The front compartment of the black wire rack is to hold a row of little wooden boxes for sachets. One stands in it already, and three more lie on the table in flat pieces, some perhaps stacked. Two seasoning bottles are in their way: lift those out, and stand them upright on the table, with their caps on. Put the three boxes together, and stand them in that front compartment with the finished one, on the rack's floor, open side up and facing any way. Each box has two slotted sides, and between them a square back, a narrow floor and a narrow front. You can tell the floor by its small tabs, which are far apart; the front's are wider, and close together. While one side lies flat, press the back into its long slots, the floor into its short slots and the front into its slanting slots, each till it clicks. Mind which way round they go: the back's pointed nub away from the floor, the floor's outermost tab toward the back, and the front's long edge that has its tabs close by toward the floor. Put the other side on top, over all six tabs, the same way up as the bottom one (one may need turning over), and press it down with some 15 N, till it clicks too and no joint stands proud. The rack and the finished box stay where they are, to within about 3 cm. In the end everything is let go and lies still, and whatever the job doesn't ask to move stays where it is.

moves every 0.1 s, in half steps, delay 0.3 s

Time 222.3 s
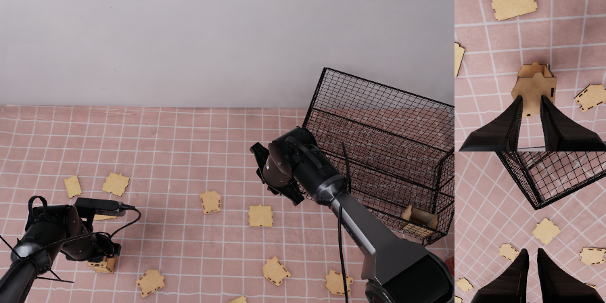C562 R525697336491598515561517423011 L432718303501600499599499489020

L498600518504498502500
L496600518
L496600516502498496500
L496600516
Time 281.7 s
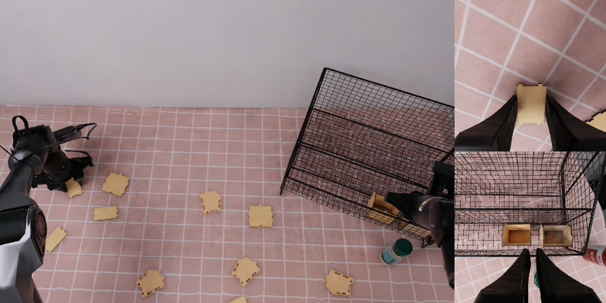C562 R595689321517590541592500462009 L406733350500600500591500541032

L500464502
L499466506
L499470508
L499472506
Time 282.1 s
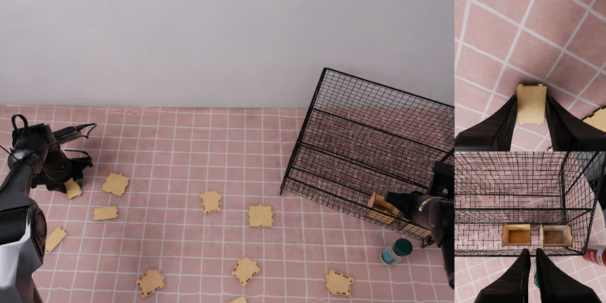C562 R595689321517590541592500462009 L407731349500600497591501540032

L499474506
L499474506
L500478504
L500486504
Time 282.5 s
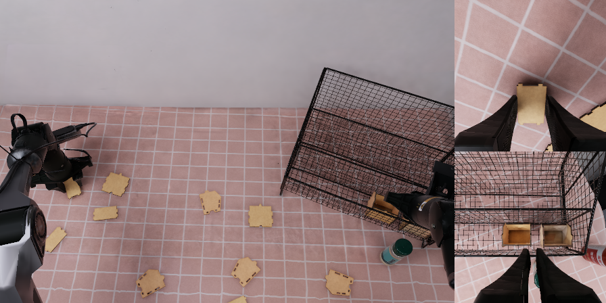C562 R595689321517590541592500462009 L407731349500600497591501540032

L500494502
hold
hold
hold
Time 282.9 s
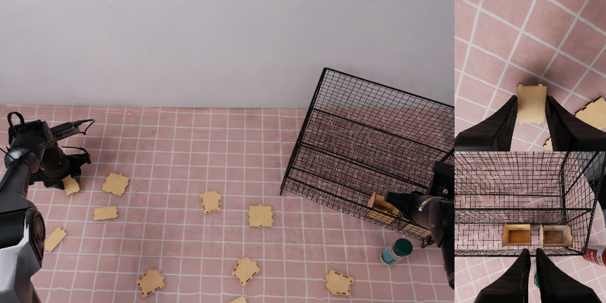C562 R595689321517590541592500462009 L406728350500600500592500540032

R474498497503496504511 L524492489499492492490
R448496494507492509511 L547484479500484486490
R397496485512484520507 L588472458499470472490
R358496477514478530500 L622466444497460459490
R334496472512474536500 L640462438496458453490
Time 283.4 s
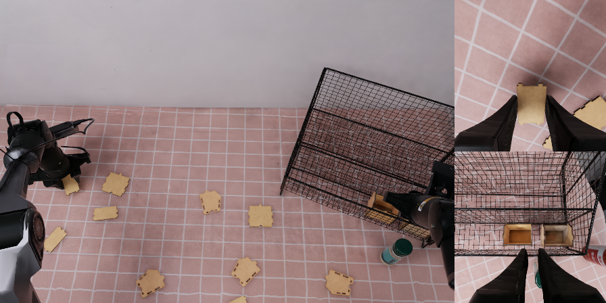C562 R593688321515589543593501464018 L408726349502600500590499543032

R328496469508472537500 L642460441494458453490
R334496470502472536500 L642458439490458452490
R340496471498474536500 L645456437488458452490
R344496471494476535500 L647454433484458450490
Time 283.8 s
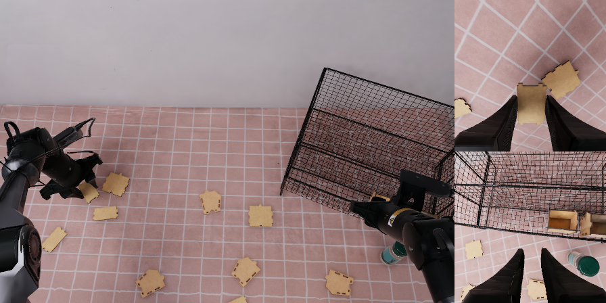C562 R567687317493587550596520478020 L426719340522597502577481561032

R344496471490476533500 L649454433482460449490
R338496474484478532500 L647454433478464451490
R332494474480480532500 L647452433476466451490
R330494473478484532500 L641454434472470452490
